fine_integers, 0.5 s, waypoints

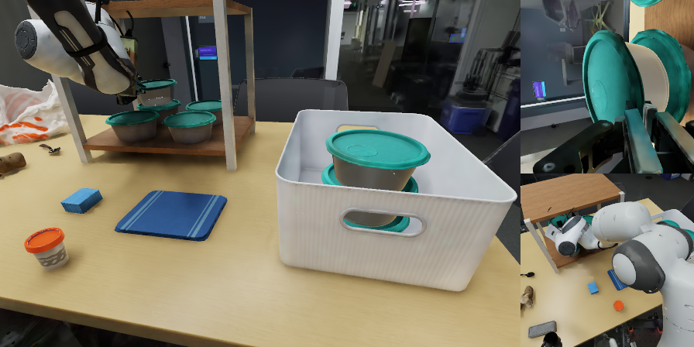R 663 509 186, 83 36 -42, -39 -17 -91, 13. Camera 174 -316 338, 71 54 -46, 59 -80 -2
66349,50882,18609,-17417,11461,-7346,1267

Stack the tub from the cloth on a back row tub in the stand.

66304,50810,17825,-17499,11506,-7309,0
